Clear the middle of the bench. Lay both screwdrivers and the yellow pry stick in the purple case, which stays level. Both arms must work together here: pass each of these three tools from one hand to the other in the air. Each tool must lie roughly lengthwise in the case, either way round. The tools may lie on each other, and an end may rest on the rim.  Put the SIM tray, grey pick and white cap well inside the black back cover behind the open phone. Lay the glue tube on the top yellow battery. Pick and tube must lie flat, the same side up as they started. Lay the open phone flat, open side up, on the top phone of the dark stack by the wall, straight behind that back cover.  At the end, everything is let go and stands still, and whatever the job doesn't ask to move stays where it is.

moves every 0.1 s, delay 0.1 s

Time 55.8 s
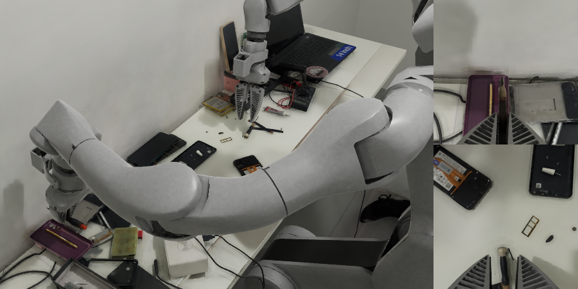C539 R524716547493597476410504543032e608606546 L405712438469593521555500584010e483611364

R506502510506488502500 L497501499e499491502
R501500505503494502500 Le499492499
R498498501 L494493501
R498498500 L496496501
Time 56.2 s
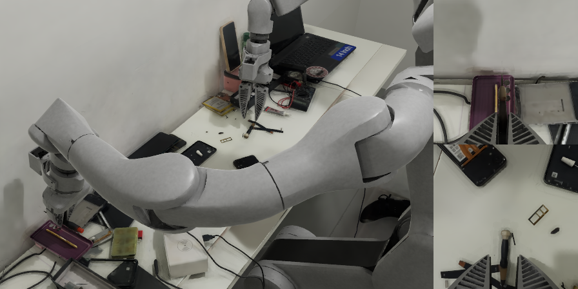C539 R526717550493598480406500533032e610605547 L404713438469593520555501583010e483609366

R498498500 L498499501
R498498500 L499502499
L499501499
hold
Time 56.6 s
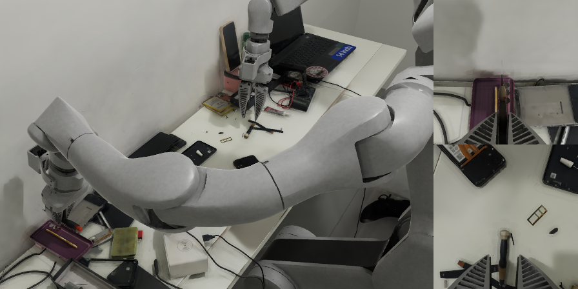C539 R525717550493598481406500533032e610605547 L404713438469593520555500584010e483609366

hold
hold
R499518496500503499491 L499507500
R498535492500507499491 L500514500
R502533491499505499494 L501519500
